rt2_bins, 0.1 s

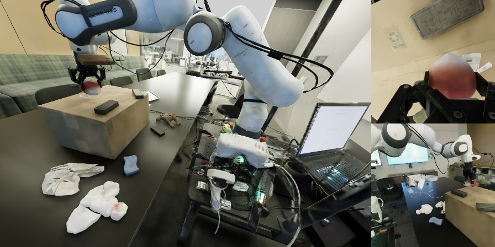R 808 113 357, 15 -5 -99, 23 97 -1, 74. Camera 193 565 595, 17 -83 -53, -95 -29 15

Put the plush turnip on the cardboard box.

0 128 128 123 128 128 128 152
